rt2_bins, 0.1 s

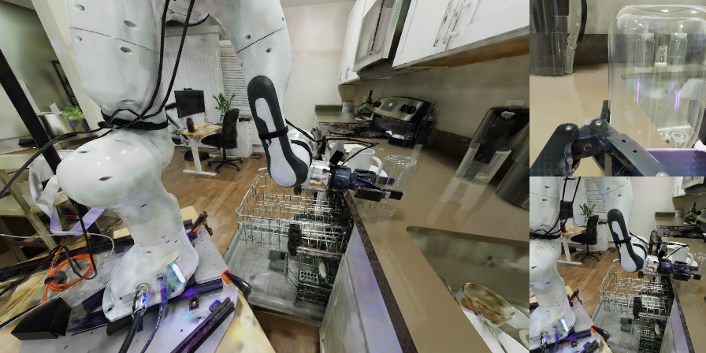R 538 -311 77, 52 -86 0, -86 -52 0, 74. Camera 29 -418 304, 52 73 -45, 81 -58 0

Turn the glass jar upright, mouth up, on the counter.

0 128 128 137 134 119 128 158
